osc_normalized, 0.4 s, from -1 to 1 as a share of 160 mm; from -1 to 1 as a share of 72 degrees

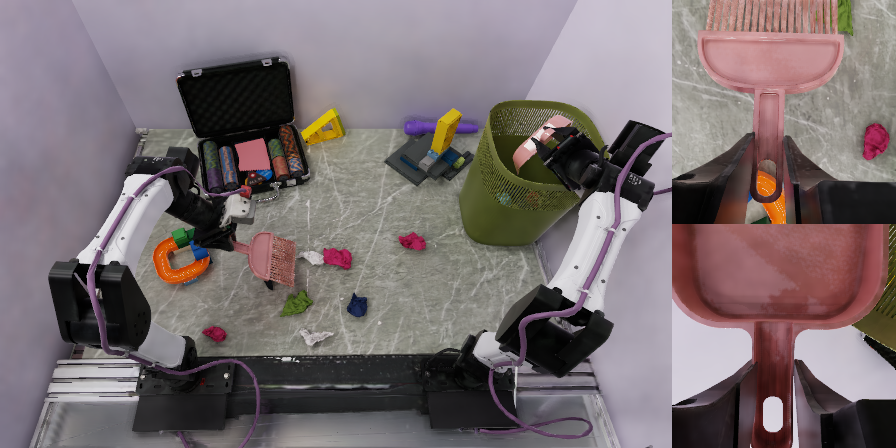R 374 -425 364, 86 2 -52, -40 67 -63, 26. L 249 208 172, -3 -62 -78, -100 1 3, 21. Camera -180 9 947, 52 -3 -85, -2 -100 3

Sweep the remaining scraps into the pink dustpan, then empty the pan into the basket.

[0.002, 0.002, 0.000, 0.000, 0.000, 0.000, 1.00, -0.126, 0.108, 0.022, 0.039, -0.005, -0.002, 1.00]
